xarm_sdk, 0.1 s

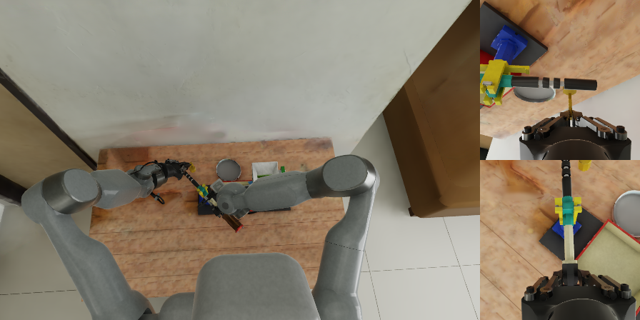R 412 43 112, 20 19 -96, 67 -74 -1, 25. L 594 163 140, 52 -48 -70, 67 74 -1, 5. Camera 48 -18 1272, 44 -2 -90, -4 -100 0
right.set_servo_cartesian([411.8, 42.7, 112.1, -179.4, -15.8, 41.9])
right.set_gripper_position(237)
left.set_servo_cartesian([594.4, 163.4, 140.1, -179.6, 45.4, 138.0])
left.set_gripper_position(48)

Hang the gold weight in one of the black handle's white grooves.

right.set_servo_cartesian([411.9, 42.9, 112.2, -179.4, -15.8, 41.9])
right.set_gripper_position(0)
left.set_servo_cartesian([591.7, 157.8, 144.5, -180.1, 45.6, 135.6])
left.set_gripper_position(0)
